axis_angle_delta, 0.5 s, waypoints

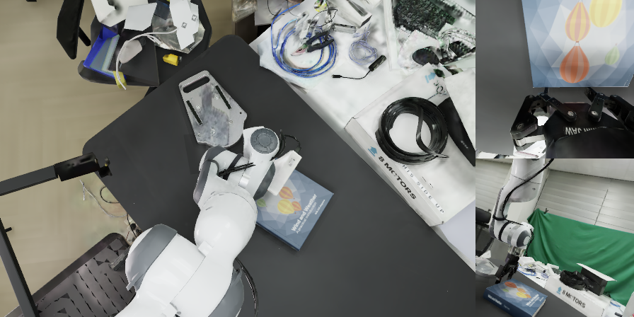R 609 183 30, 0 4 -100, -96 -27 -1, 89. Camera 352 -33 1354, 18 21 -96, 76 -65 0

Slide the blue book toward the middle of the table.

position: 3.2 -8.7 -0.2; rotation: -0.12 0.01 -0.99 12.7
